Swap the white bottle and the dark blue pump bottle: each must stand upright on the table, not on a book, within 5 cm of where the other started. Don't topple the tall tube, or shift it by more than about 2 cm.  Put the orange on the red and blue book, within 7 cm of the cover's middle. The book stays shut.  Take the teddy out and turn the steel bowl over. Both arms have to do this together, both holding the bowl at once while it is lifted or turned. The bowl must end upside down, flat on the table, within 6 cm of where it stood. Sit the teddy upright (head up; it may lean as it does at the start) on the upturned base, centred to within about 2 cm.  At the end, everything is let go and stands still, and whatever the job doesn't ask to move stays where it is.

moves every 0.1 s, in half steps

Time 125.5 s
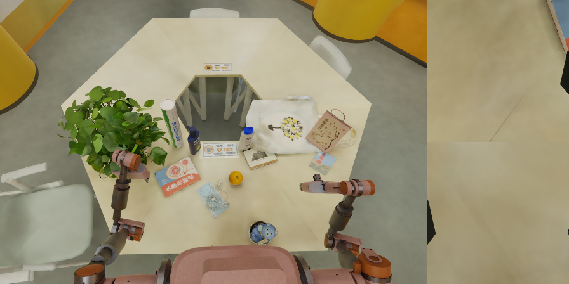C564 R615774329497596529600503501078e629774270 L409786337500600500600500501078e403767277

L516498490500506497500
L534496481501510493500
L561492467500520487500
L588490456501528483500
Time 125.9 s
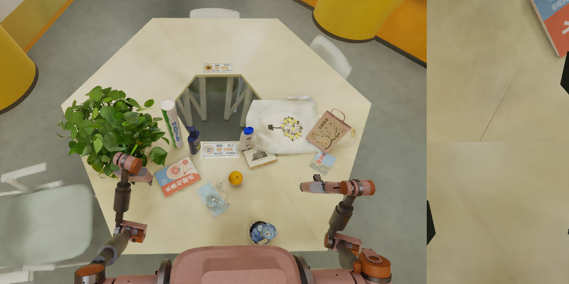C564 R615774329497596529600503501078e629774270 L417785332506600500599494490078e407768275

L611486456506532477500
L621484459510534475500
L627478474516534474500
L631474488520532475500e527512483
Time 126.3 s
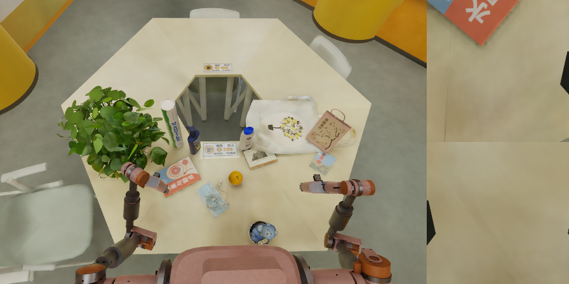C564 R615774329497596529600503501078e629774270 L441781325524597504592479466078e417772271

L630472508527526476500e509508486
L626470523533524475500
L621468539536520475500
L616466554539514475500
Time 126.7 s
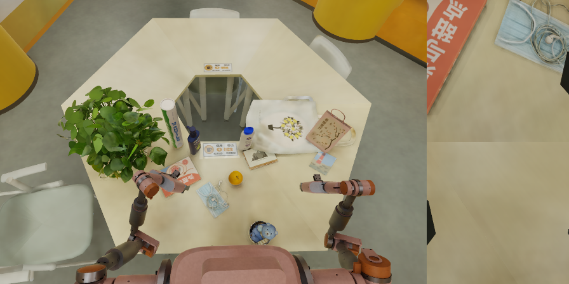C564 R615774329497596529600503501078e629774270 L467775332542588523580475446078e420774267

L607466564540510476500e478506489
L603466573540506476500e465504492
L597468577542506477500
L595468580543504479500
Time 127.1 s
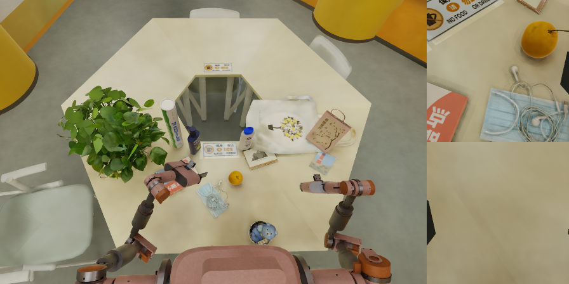C564 R615774329497596529600503501078e629774270 L487767349557568546573482435078e418775265

L598466580542502477500e494506488
L598468580540502476500e487502497
L597470577542504477500
L596468578542504477500
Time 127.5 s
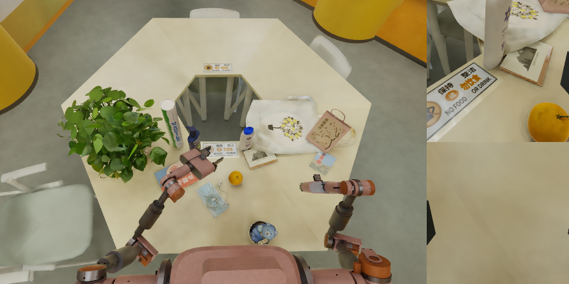C564 R615774329497596529600503501078e629774270 L507759367567540562570492429078e419776263

L588474572538504479500e510492516
L582472567535502479500e504486529
L562478548527502486500
L542488531516502490500
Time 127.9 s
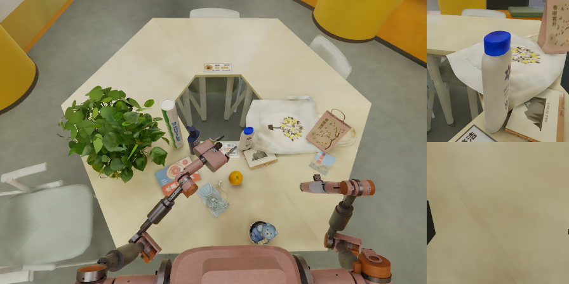C564 R615774329497596529600503501078e629774270 L521755379572518567568500427078e422775267

L523496513507502495500
L509500502e492496509
L504498498
L505498497
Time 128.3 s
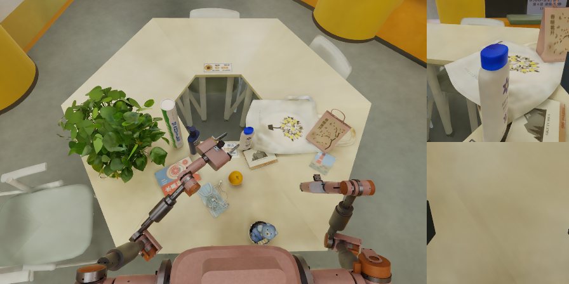C564 R615774329497596529600503501078e629774270 L523754380573515567568501427078e423774269

L504500498
L504500498
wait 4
L514508511500500500486
L528518526500500500486
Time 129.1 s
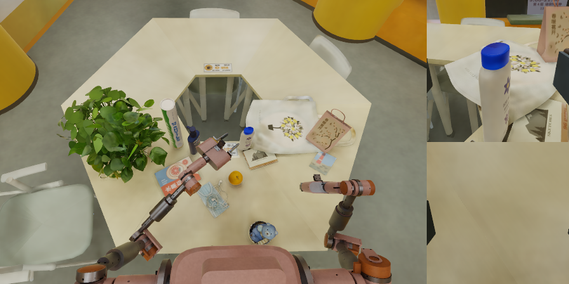C564 R615774329497596529600503501078e629774270 L525755382573515567568501427068e424773270

L547534544500500500495
L563542556
L564540557e539462553
L561538555e537458553
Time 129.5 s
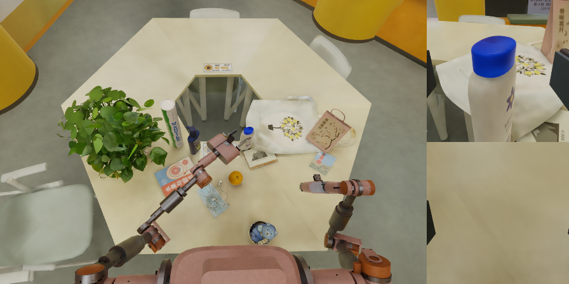C564 R615774329497596529600503501078e629774270 L537763393573514567568500427065e432767278

L551524545
L542518537
L536508532
L533506529
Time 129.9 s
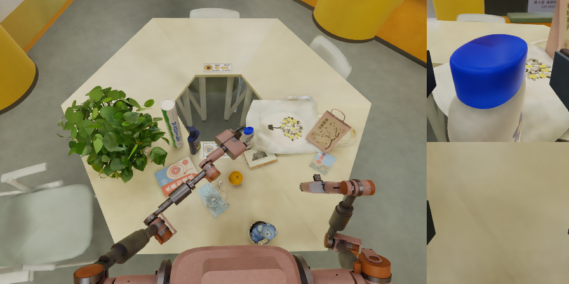C564 R615774329497596529600503501078e629774270 L546767400573515567568501426065e439761285

L519502518500500500460
L505500507500500500460
L502500501500500500460
L500500500500500500461
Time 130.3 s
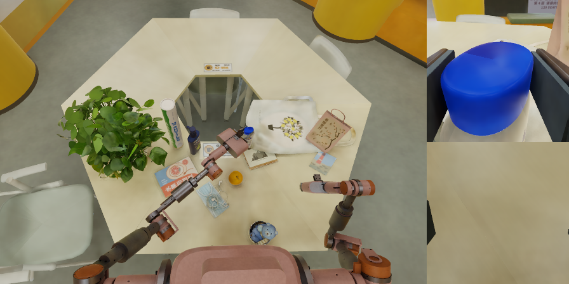C564 R615774329497596529600503501078e629774270 L547767402573514567568500426039e441758287

L500500500500500500461
L500500500500500500461
R481496508504498501500 L500484500
R463492517509494502500 L500466500
R432488530516488505500 L494448495
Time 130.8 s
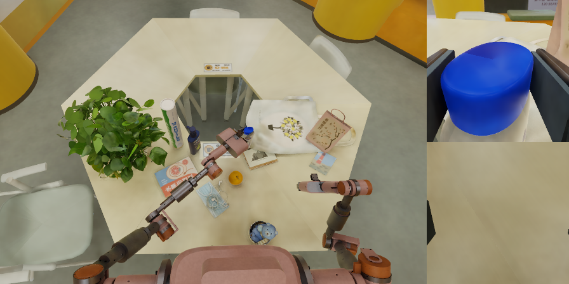C564 R610774331495594533600504503078e626775270 L547765401573517567568501426039e440759287

R406484539521484506500 L489432491
R385480546525482507500 L464450465504502495490
R377478549529482508500 L439476442504504493490e406536480
R374478550528480510500e459508487 L423490427504506493490e381540472
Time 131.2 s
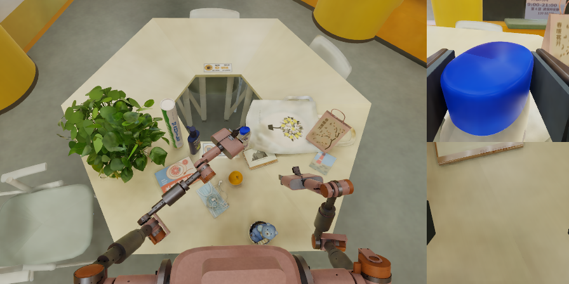C564 R587769342485585550598508517078e616777269 L538756393574513566567498425039e429763283

R373480548528480510500e465508487 L411506419506508499490
R374480547531480510500 L409502418503508497490
R374480547530480511500 L411502417501506496490
R374482547530480511500 L411502417503506497490e392520440
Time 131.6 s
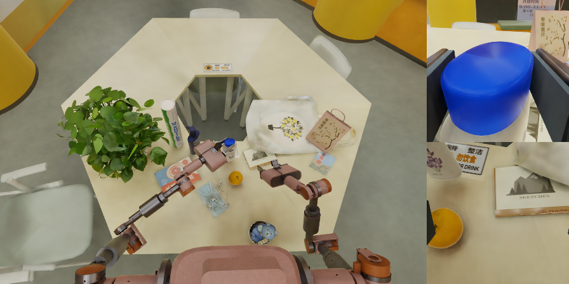C564 R560764353470570564594510533078e608778265 L520757376578510562563499422039e404769274

R372484546530480511500 L412500415501508498490
R372486546530482511500 L411500417500508500490
R372486546531482512500e494502498 L411500417500506503490
R374486544531480512500e502500507 L411500417499506504490
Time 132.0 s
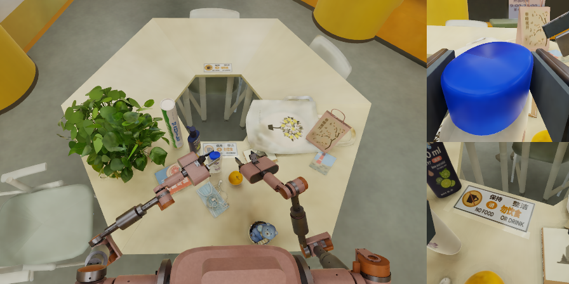C564 R533760363455551573588509548078e604779263 L502757359581511558559499419039e381767262

R372486543531480512500 L411500417498508506490
R374486544531480512500 L417500425498506506490
R371490544530480514500 L425500431499506507490e406452447
R382490540529482516500 L446498449499504504490
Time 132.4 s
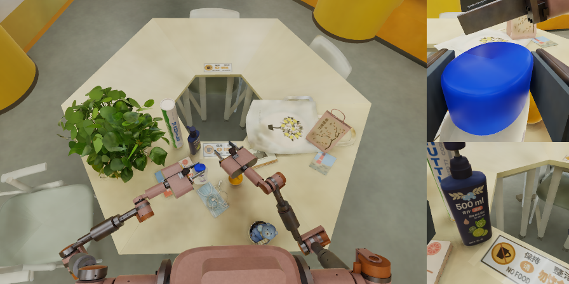C564 R508757373441528575579504561078e602778266 L486757344583515554555501416039e361759253

R390490537527484514500e498480550 L461498466
R419496527519488508500e502480551 L481498482
R445498520515492504500 L494498495e486484504
R471500510506496502500 L500494500e491488511
